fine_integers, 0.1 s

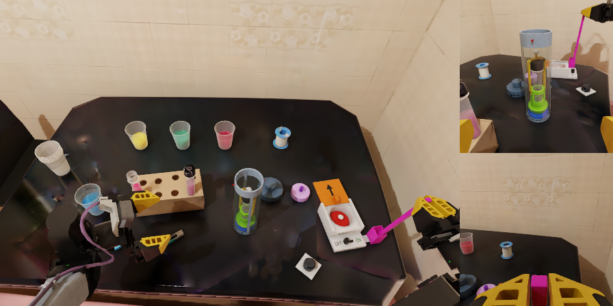R 278 -419 253, 96 28 8, 28 -96 0, 10. L 235 146 191, 43 -90 -2, -90 -43 -1, 93. Camera -61 -31 788, 64 4 -77, 7 -100 0
27767,-41943,25341,-19870,-2843,-21472,966,23504,14612,19101,15457,-9886,15197,9264

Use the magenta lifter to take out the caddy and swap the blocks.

27786,-41821,25222,-19858,-2918,-21382,0,23485,14607,19092,15458,-9886,15193,9300
